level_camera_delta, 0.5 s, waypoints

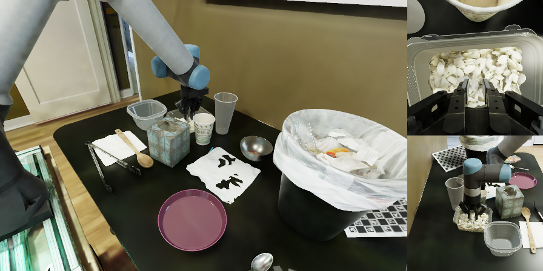R -45 469 829, -1 100 0, -84 0 -54, 21. Camera 528, 3 57 82, 100 -5 0

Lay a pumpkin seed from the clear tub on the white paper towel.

R500504500499499499498
